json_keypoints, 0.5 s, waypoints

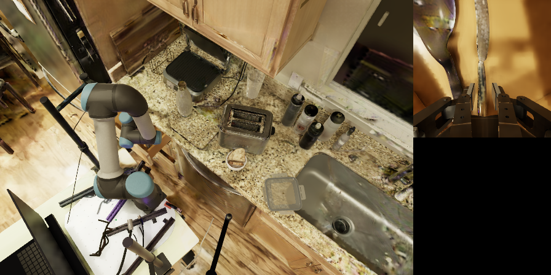R 283 329 -142, 23 -10 -97, 90 -35 25, 25. Camera -110 -497 1435, 35 30 -89, 65 -76 0
{"arm": {"points": [255.3, 340.3, -25.8, 262.7, 336.8, -147.7, 303.4, 320.8, -136.4]}}

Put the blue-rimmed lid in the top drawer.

{"arm": {"points": [174.2, 322.3, 146.5, 194.4, 327.4, 26.2, 232.7, 307.6, 40.3]}}
